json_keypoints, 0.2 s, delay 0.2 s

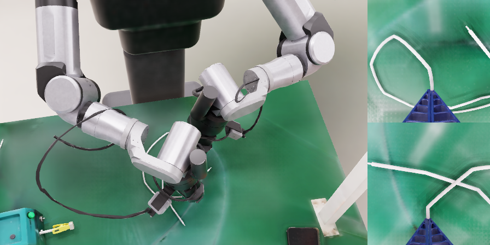R 372 4 22, -3 5 -100, -80 -60 0, 3. L 264 32 54, -3 -23 -97, 99 -11 -1, 3. Camera 804 -78 1123, -50 9 -86, 17 99 0
{"right": {"points": [375.4, -1.4, 142.0, 380.6, 10.8, 22.2, 362.5, -2.6, 22.1]}, "left": {"points": [267.7, 59.3, 171.1, 275.2, 30.7, 54.3, 252.6, 33.1, 54.4]}}

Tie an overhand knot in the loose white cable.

{"right": {"points": [357.0, -20.7, 135.7, 358.8, -9.4, 15.9, 345.8, -24.6, 15.9]}, "left": {"points": [300.2, 95.5, 166.1, 313.8, 70.1, 49.1, 293.9, 67.4, 49.1]}}
